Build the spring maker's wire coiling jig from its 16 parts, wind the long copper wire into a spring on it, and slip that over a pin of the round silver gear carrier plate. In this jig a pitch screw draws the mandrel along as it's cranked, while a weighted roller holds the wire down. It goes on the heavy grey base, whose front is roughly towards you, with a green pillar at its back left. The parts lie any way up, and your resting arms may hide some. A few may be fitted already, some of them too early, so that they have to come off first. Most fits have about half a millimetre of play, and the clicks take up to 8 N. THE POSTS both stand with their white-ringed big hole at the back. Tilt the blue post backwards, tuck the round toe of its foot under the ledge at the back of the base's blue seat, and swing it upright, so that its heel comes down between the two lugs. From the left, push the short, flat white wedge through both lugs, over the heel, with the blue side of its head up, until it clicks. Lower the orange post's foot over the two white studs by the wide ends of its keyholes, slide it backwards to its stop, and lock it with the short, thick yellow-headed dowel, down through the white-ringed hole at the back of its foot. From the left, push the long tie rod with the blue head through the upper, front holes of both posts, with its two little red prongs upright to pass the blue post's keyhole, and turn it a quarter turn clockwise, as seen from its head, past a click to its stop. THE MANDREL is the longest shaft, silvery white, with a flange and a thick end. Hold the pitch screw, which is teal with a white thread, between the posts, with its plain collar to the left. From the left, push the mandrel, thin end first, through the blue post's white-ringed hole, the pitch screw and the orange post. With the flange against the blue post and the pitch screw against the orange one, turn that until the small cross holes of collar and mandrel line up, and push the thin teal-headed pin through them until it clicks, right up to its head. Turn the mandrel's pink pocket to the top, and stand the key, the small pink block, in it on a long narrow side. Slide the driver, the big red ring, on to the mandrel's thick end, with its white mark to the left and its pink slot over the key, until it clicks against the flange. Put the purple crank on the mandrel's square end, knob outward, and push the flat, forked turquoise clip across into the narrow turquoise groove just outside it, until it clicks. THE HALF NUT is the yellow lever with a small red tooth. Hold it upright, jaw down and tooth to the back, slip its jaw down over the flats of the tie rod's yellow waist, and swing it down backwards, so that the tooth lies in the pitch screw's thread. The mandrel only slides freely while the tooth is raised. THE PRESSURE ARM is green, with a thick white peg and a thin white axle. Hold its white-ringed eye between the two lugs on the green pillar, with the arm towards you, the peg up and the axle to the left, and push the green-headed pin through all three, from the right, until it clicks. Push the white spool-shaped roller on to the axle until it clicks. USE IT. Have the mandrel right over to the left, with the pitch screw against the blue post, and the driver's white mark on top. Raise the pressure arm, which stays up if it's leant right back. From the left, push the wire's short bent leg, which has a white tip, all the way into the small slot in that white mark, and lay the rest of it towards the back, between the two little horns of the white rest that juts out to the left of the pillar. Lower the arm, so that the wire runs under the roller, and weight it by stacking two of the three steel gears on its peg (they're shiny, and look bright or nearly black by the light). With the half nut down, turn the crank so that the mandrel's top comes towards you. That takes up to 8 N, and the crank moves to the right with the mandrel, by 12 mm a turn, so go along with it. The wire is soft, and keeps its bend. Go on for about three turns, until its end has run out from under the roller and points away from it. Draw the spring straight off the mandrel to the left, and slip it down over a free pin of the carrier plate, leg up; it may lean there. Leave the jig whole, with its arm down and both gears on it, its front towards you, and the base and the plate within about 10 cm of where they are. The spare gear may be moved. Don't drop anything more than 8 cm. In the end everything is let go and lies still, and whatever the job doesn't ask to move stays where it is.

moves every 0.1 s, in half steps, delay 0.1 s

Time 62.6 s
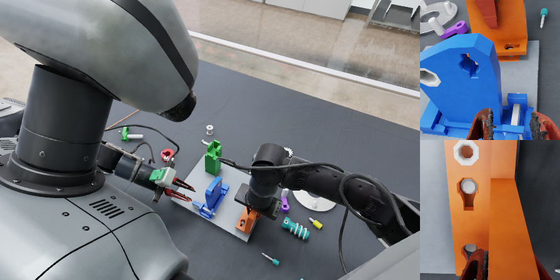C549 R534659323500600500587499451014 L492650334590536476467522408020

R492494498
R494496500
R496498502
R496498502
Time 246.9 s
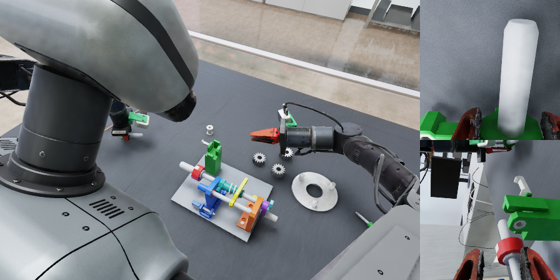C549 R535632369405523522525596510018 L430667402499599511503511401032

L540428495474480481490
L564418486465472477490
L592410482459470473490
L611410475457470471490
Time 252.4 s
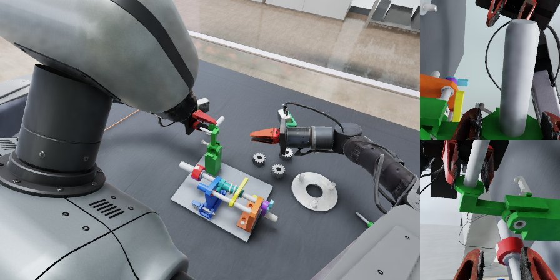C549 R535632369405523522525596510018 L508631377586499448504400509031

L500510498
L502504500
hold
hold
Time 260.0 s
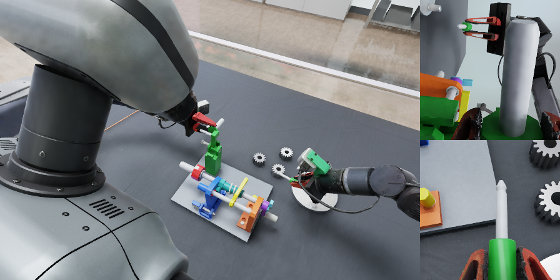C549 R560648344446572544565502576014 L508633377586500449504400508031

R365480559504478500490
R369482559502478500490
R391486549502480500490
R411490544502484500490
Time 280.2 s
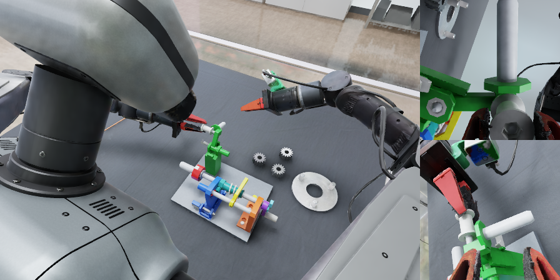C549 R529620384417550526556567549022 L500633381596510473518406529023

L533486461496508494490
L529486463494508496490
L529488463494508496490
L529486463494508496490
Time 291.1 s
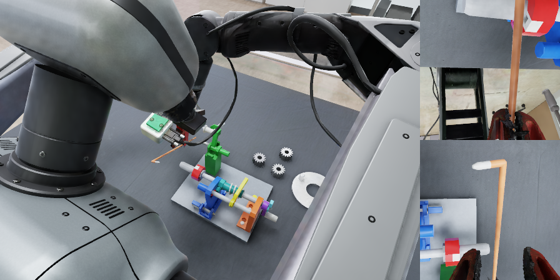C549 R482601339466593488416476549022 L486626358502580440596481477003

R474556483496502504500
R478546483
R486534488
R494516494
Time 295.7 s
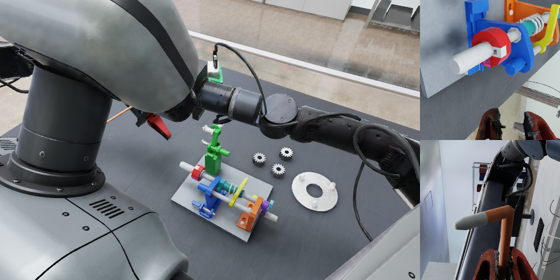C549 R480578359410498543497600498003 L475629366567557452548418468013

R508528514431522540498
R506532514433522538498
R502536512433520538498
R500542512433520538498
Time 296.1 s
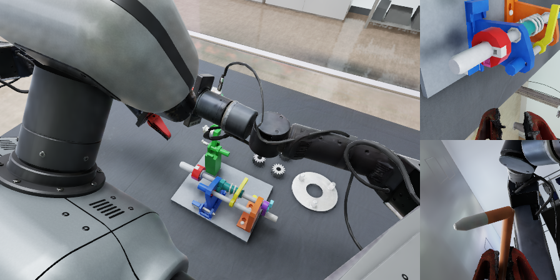C549 R481582362417497556470587460003 L475629366567557452548418468013

R500546512433522536498
R500550510433522536498
R500554508433522536498
R500562508433526534498
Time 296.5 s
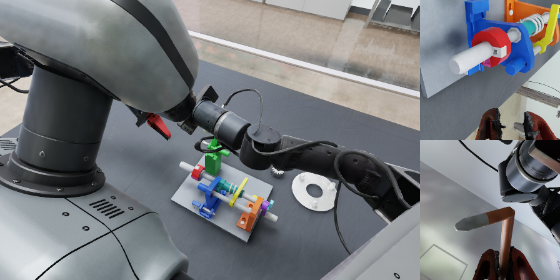C549 R483590366427506568442548434003 L475629366567557452548418468013

R500568508433528532498
R500576508433530530498
R504582510433532528498
R504588506435534524498
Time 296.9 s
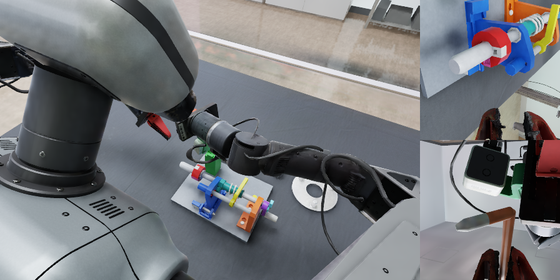C549 R485604369439525576422499438003 L475629366567557452548418468013

R504592504435536522498
R506602500435542520498
R506606500438544518498
R504604494444542515498
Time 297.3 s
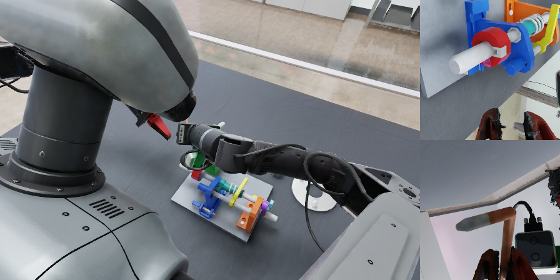C549 R488624370456553572412459477003 L475629366567557452548418468013

R506598492450538511498
R504582490462532507498
R504566492470526503498
R500548492478518501498
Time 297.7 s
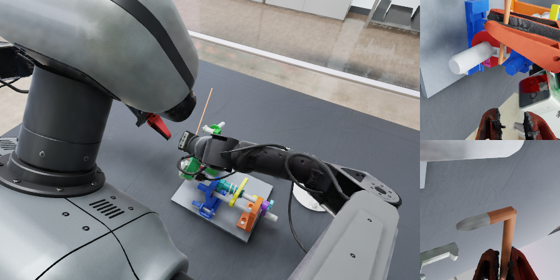C549 R491640369469571564414451512003 L475629366567557452548418468013

R500534494484512502498
R498518494492506502498
R500510496
R500504498
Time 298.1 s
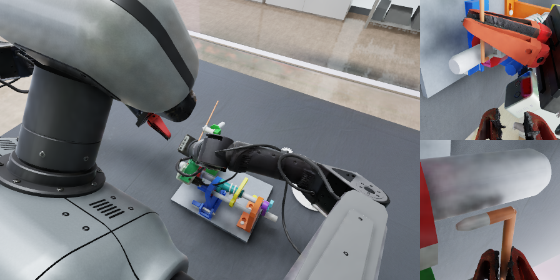C549 R492647368474577558416452525003 L475629366567557452548418468013

R500504498
R500504498
R500504498
R500504498
R500504498
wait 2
R506504498500500498498
R512504498502502496498
R512504496
R510504496
R510506498
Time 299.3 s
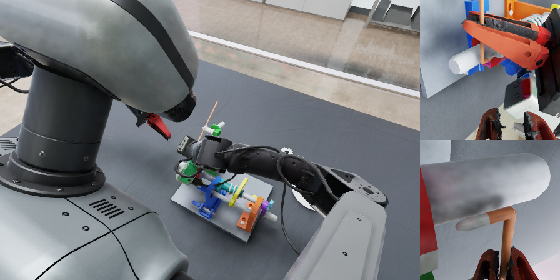C549 R492647368474577559416452525003 L475629366567557452548418468013

R510504498
R510504498
R510504500
R510504500
R508504500
R508502500
R510502502
R512502504
R510502504
R510502504
R512502504
R510502504
R510502504
R512502504
R512502504
R510502504
R514502504498500498498
R514502506
R518500502
R520496500
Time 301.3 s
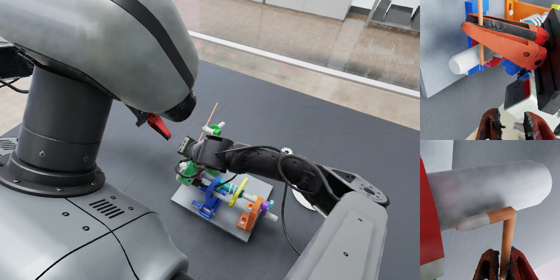C549 R492647367473578557416452526003 L475629366567557452548418468013

R522496499
R520496498
R516496502
R514498502
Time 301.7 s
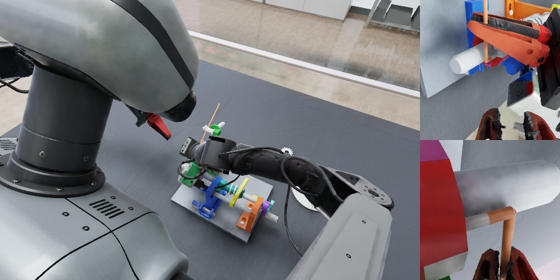C549 R493648366473578557416452526003 L475629366567557452548418468013

R514498504
R514498504
R514498504
R514498504
R512498502
R512498502
R504498504
R494498506
R492502510
R490504514502500500498
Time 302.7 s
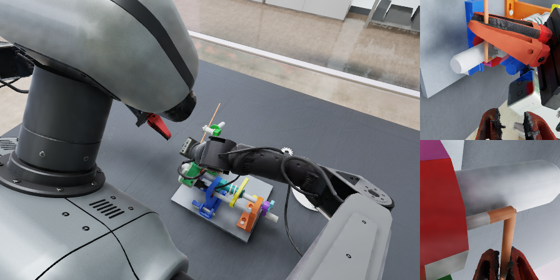C549 R493648366474578557416453526003 L475629366567557452548418468013

R492500514
R494498512
R494498512
R494498512
R492498512
R494498512
R494498512
R494498512
R494496514
R496494516502498502498
R496494514
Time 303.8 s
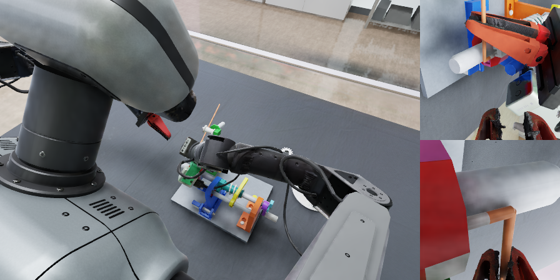C549 R493648367474578556416453527003 L475629366567557452548418468013

R498492516
R496494514
R496494512
R496494512
R496494514
R496492514
R496494514
R496496512
R494498510
R494496510
R496496510
R496496510
R496498510
R494498510
R494496510
R494496510
R496498510
R500498508
R506498506
R510498500
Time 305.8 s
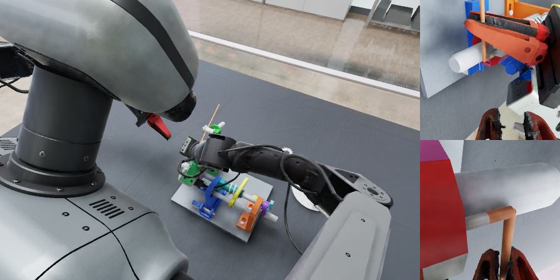C549 R493648367473579556416453526003 L475629366567557452548418468013

R512500496500500500498
R510502496
R510502498
R510502500
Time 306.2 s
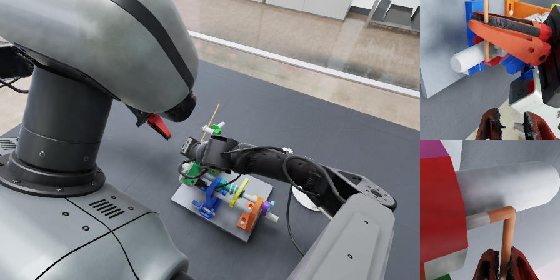C549 R493647367472578556416451525003 L475629366567557452548418468013

R508502500
R510502500
R508502500
R510502500
R508502500
R500500502
R492496506498500500498
R494498512500502498498
R494498516502504496498
R494498512
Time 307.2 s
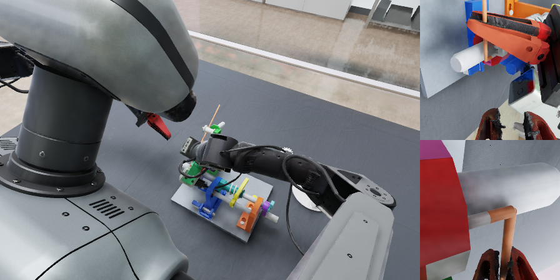C549 R493648367473579555416453526003 L475629366567557452548418468013

R494496512
R494494510
R494494510
R492494510
R492494510
R492494510
R494494510
R496494510504500502498
R498496510
R498494510
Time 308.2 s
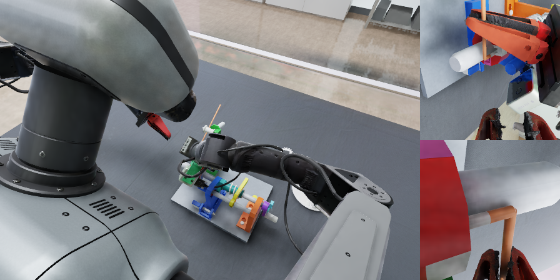C549 R493648367474579555416454527003 L475629366567557452548418468013

R498496510
R498496510
R498496510
R498496510
R498496510
R498496510
R498496510
R498494510
R498496510
R498494510
R498496510
R498496510
R498496510
R498496510
R498496510
R498496510
R498496510
R500494508
R500492504506500502498
R504494500
R508498494502498502498
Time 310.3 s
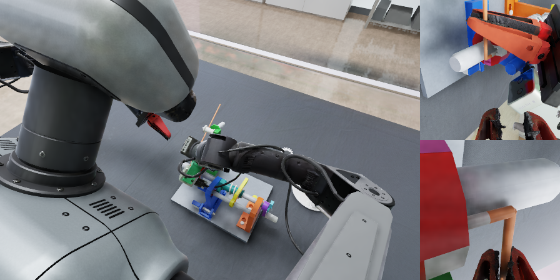C549 R494647367473578557416452526003 L475629366567557452548418468013

R508500496
R508502498
R508502498
R508502498
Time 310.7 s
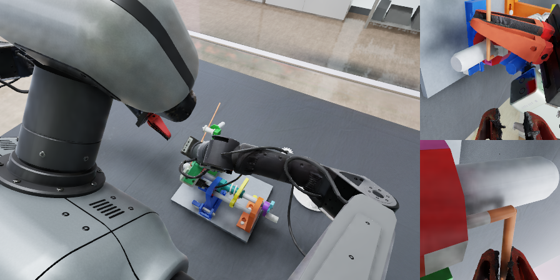C549 R494647367472577557416451524003 L475629366567557452548418468013

R508502500
R508502500
R508502498
R508502498
R498502500
R488500502
R492502508
R494502514500504498497
R494502514
R492500510
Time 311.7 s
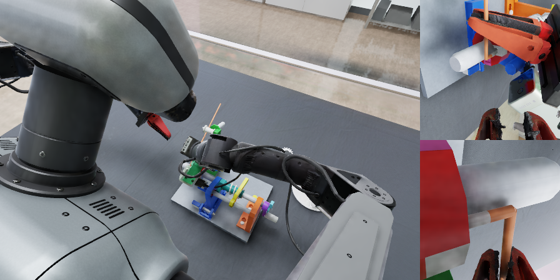C549 R494648367474578557416453526003 L475629366567557452548418468013

R492498510
R492498510
R492498510
R492498510
R492498510
R492498510
R492496510
R492494512504498502498
R492496512
R492496512
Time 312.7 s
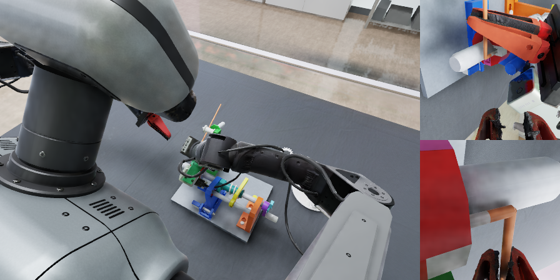C549 R494648367474579556416453527003 L475629366567557452548418468013

R492494512
R492494512
R492494512
R492494512
R492494512
R492494512
R492496510
R492496510504500502498
R492496510
R492496510
R492496510
R492496510
R492496510
R492496510
R492496510
R492496510
R498498508
R504498506502502502498
R506498500502500502498
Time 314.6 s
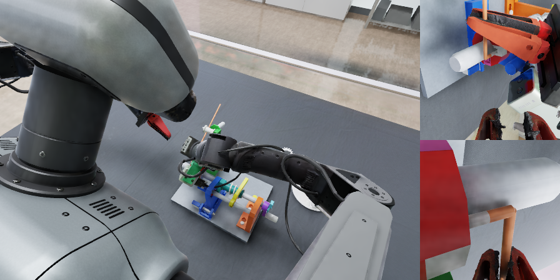C549 R494648367474579556416453526003 L475629366567557452548418468013

R508498494
R508498496
R506502496
R502502498
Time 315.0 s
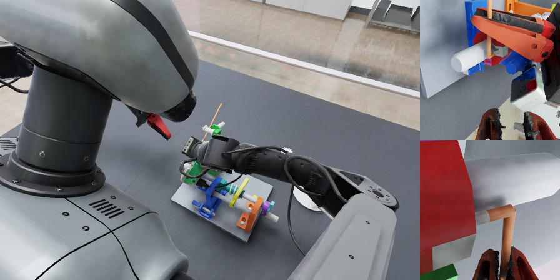C549 R494647367473577557416452526003 L475629366567557452548418468013

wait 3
R502502498
R502502498
R496500502
R488496508
R486500510
R484504510500502500498
R484502508
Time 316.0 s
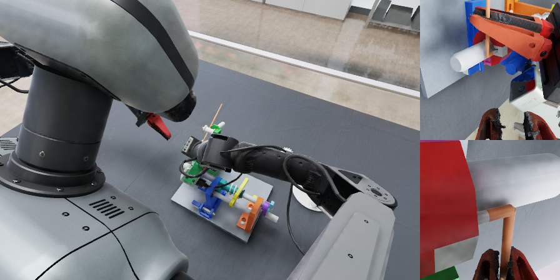C549 R494648367474578556416453527003 L475629366567557452548418468013

R486500508
R484500506
R484500506
R484500506
R484500506
R484500506
R484500506
R490498502
R496498498502496504498
R498498496
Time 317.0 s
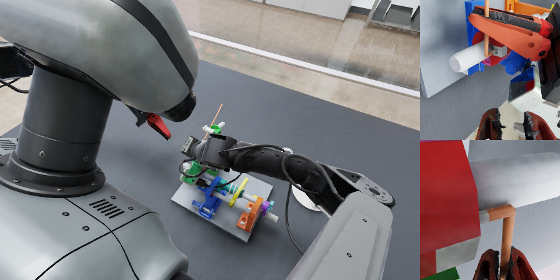C549 R494648367475579556416453527003 L475629366567557452548418468013

R502500496
hold
hold
hold
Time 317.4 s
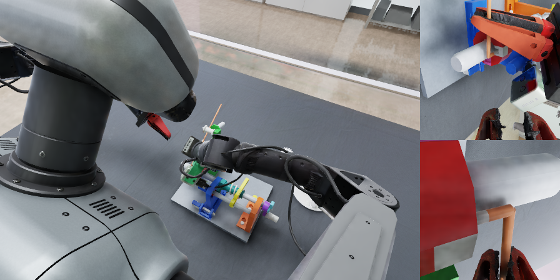C549 R494647367473578557416452526003 L475629366567557452548418468013

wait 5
R494500502
R488498506498500500498
R486502508
R486504512500502498498
R486502508
R486500508
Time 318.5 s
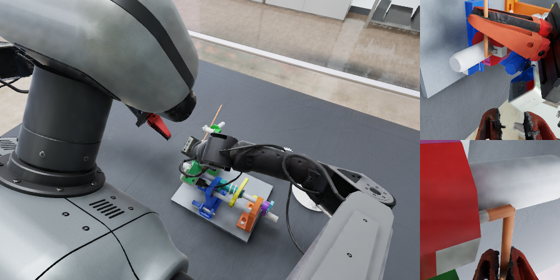C549 R494648367474579555416453527003 L475629366567557452548418468013

R486498508
R486498508
R486498508
R486498508
R486498508
R486498508
R498498502
R510498496500500500498
R512498496
R512498498
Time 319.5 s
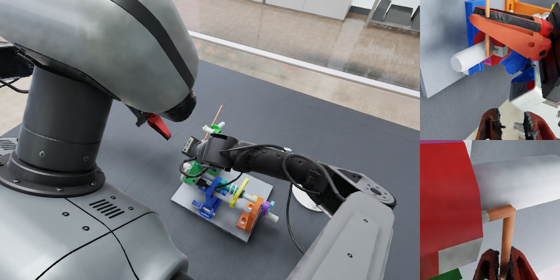C549 R495648367474579556416454527003 L475629366567557452548418468013

R512498498
R512500498
R512500498
R512502498
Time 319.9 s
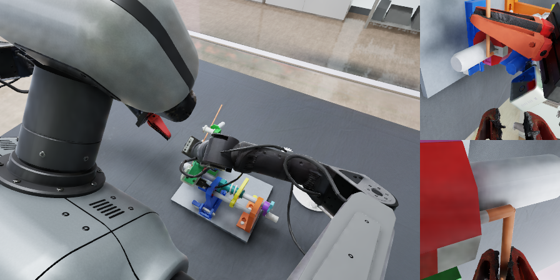C549 R495648367474579556416453527003 L475629366567557452548418468013

R512500498
R512500498
R512500498
R512502498
R510504500494502502498
R508504504492504506498
R510506504488504508498
R510504504488504508498
R508502504490502506498
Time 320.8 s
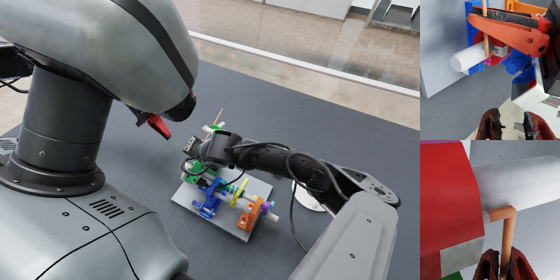C549 R495649367471580552418451530003 L475629366567557452548418468013

R508500504492502504498
R508498504
R508496504
R508496504
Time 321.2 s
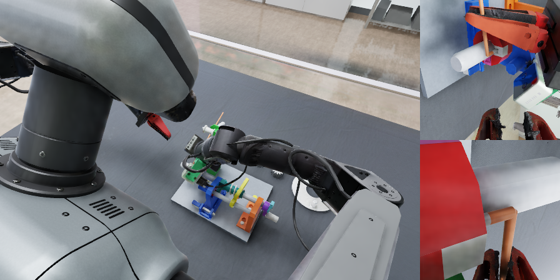C549 R495650367468582548420450534003 L475629366567557452548418468013

R508496504
R508496504
R508496504
R508496504
R508496504
R506498502500500498509
R506500502
R506500502
R506500502
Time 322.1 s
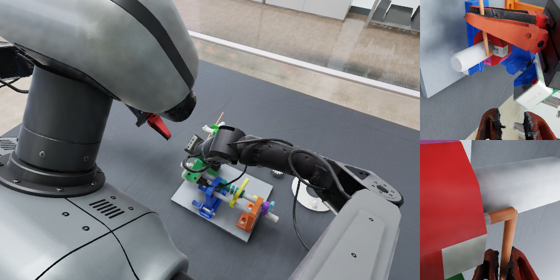C549 R495650367468582548421450534003 L475629366567557452548418468013

R506498502496498500500
R506498502492496502500
R504496502490494504500
R500496504490492504500
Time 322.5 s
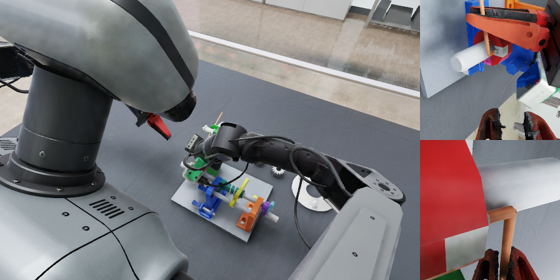C549 R495650366467583544420450534003 L475629366567557452548418468013

R494494506492494506500
R492492506492496506500
R488492506496496506500
R488494508
